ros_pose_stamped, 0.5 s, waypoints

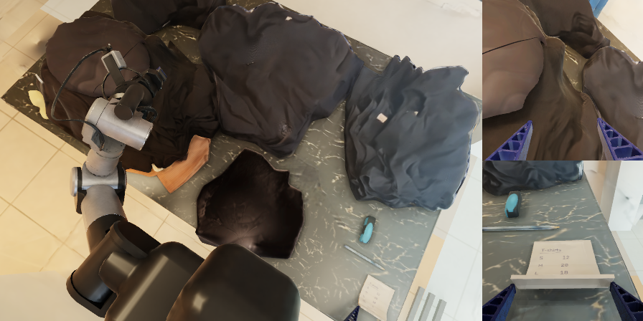R 194 -413 38, 96 1 -29, 1 -100 0, 90. L 417 493 282, 70 48 -52, 70 -61 37, 63. Camera 141 11 981, 26 17 -95, 53 -85 0
right_pose: {position: {x: 0.1941, y: -0.4126, z: 0.0377}, orientation: {x: -0.803, y: -0.003, z: -0.596, w: 0.005}}
right_gripper: {position: 0.0899}
left_pose: {position: {x: 0.4170, y: 0.4932, z: 0.2819}, orientation: {x: -0.753, y: -0.440, z: -0.489, w: 0.036}}
left_gripper: {position: 0.0632}

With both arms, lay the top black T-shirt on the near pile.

right_pose: {position: {x: 0.1888, y: -0.4136, z: 0.0228}, orientation: {x: -0.815, y: 0.002, z: -0.580, w: 0.000}}
right_gripper: {position: 0.1034}
left_pose: {position: {x: 0.3958, y: 0.5407, z: 0.2953}, orientation: {x: -0.708, y: -0.513, z: -0.482, w: 0.053}}
left_gripper: {position: 0.0565}
